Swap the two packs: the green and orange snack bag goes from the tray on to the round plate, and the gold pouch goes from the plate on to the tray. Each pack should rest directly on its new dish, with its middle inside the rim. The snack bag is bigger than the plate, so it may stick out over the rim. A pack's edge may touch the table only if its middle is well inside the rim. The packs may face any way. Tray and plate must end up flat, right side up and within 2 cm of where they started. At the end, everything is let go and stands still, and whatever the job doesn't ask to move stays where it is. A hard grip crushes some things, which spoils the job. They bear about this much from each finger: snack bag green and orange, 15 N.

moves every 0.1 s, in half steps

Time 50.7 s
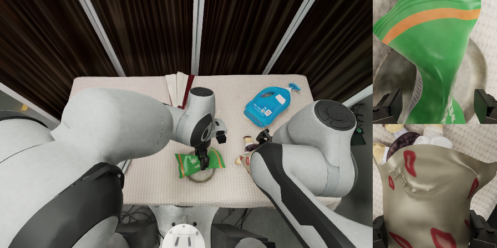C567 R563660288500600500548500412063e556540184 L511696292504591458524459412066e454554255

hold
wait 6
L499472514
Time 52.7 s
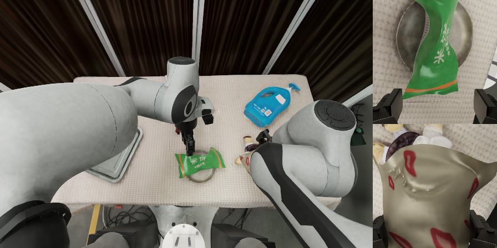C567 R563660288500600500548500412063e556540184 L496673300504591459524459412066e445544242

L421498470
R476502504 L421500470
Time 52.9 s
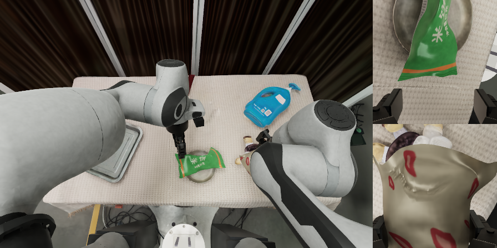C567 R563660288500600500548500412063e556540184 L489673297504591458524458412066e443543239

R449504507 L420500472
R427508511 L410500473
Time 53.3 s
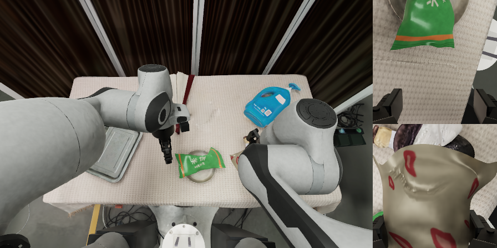C567 R554660289500600499548499412063e556539185 L478673293505590457524457413066e439540233

R422510516 L416502479
R412512519 L406502478
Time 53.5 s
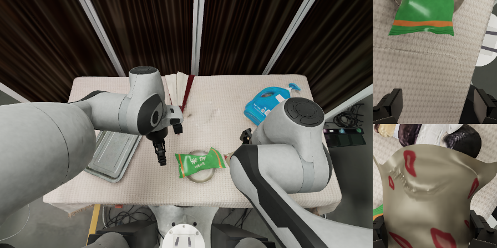C567 R549661289500600499547499412063e556539187 L473673291506590457524457413066e438539231

R426510519 L419502482
R424512518 L415502483
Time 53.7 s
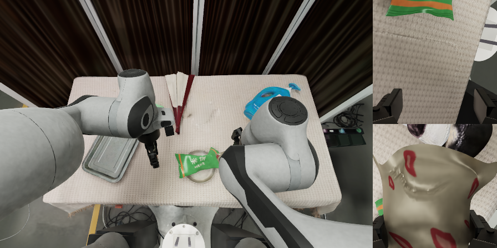C567 R544661290501600499548499412063e556538189 L469673290507590457525457413066e437539229

R420512520 L411500481504504504500
R411514523 L402502480504504504500
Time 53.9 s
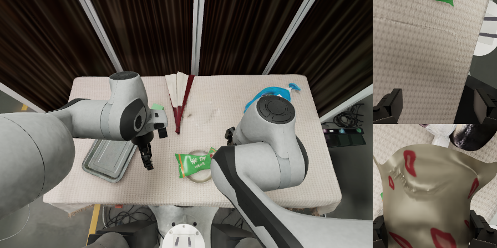C567 R539662290501600499548499412063e556538191 L464673288507590457524457413066e435538227

R426512521 L415500483504502504500
R424512520 L411500483504502504500
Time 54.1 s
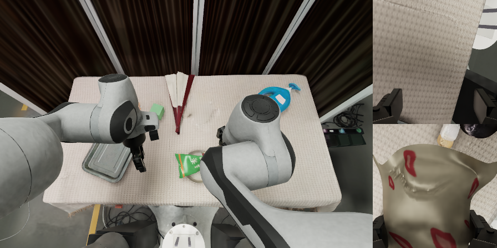C567 R531663291501600499548499412063e554537194 L456673286507590457525456413066e434538224

R420512520 L407500483505504507500
R409512521 L400500480505504507500
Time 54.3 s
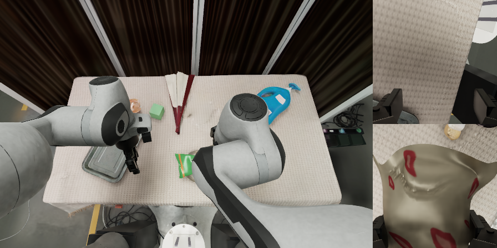C567 R525663292501600499548498412063e553537197 L451673284507590457524457413066e433537222

R424512518 L415500483503504506500
R422512520 L413500481504502504500
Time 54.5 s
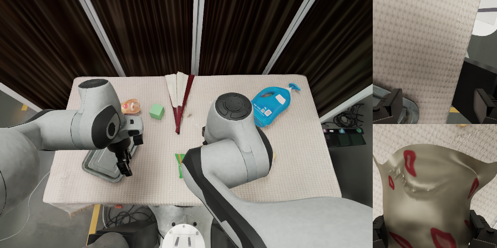C567 R519664293501600499548498412063e552537200 L445673282507590457525457413066e431537220

R419514522 L409500481503504506500
R409512523 L398500480503504506500
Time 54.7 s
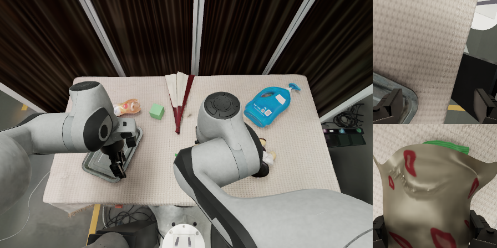C567 R513664294501600499548498412063e551537204 L439674280507590457524457413066e430537218

R424512520 L413500483503504506500
R420512520 L411498483504502504500
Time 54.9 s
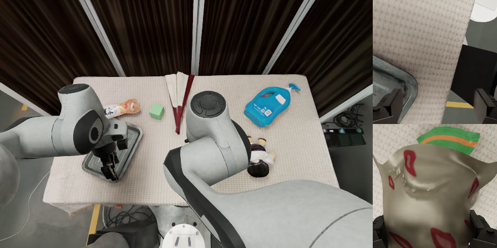C567 R507665295501600499548498412063e549537207 L433674278507590457524457413066e429537216

R417512522 L407498481503502506500
R409512523 L398498480503504506500
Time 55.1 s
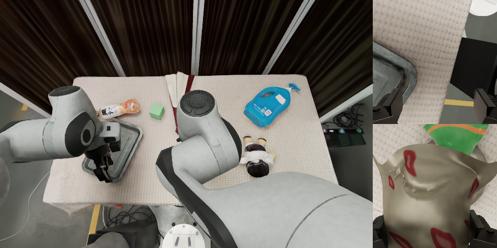C567 R501666295501600498547498412063e548537210 L428674277507590457524457413066e429537215

R425510523 L413498483503502506500
R423510522 L411498483503502506500
